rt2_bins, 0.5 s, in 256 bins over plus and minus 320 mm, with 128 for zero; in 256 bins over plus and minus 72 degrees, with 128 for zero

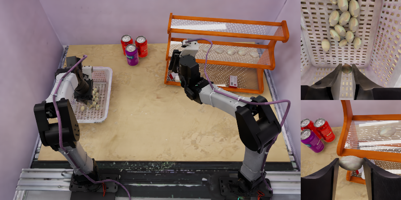R 499 -37 214, 98 13 -17, 10 -98 -20, 42. L 347 371 87, 27 1 -96, 5 -100 0, 18. Camera -158 29 963, 51 5 -86, 3 -100 -4

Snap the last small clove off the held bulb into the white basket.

0 161 127 121 125 128 129 255 128 129 120 128 128 128 150
